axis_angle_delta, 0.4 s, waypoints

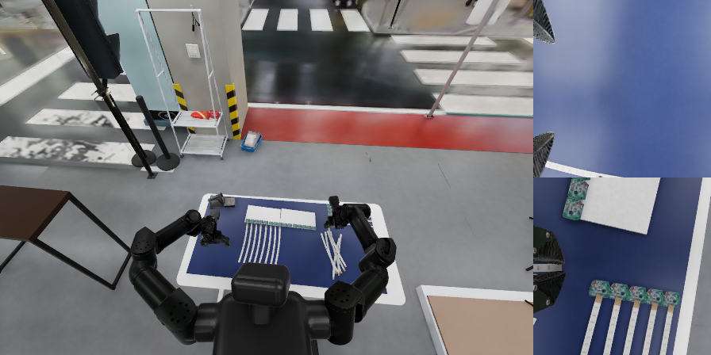R 545 -389 45, 29 2 -96, 6 -100 0, 9. L 424 258 61, 0 0 -100, -5 -100 0, 95. Camera -124 -23 1308, 65 0 -76, -2 -100 -2

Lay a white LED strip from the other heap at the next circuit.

right position: -0.2 0.5 0.7; rotation: 0.07 -0.12 0.99 2.8; gripper: 0.5
left position: 0.0 0.0 0.0
